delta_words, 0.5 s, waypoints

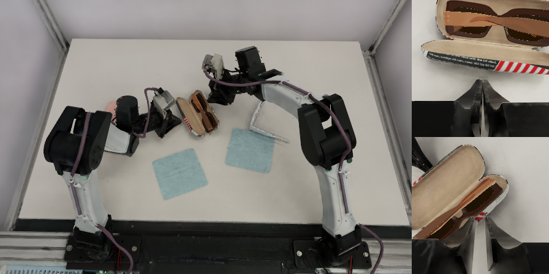R 7 864 634, -81 53 23, 28 1 96, 13. L -96 912 579, 79 32 51, 55 -2 -84, 0. Camera 938, -1 87 49, 100 1 0

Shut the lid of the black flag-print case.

R right 10 down 28 ccw 2 close 1 L right 14 up 2 away 6 tipaway 0
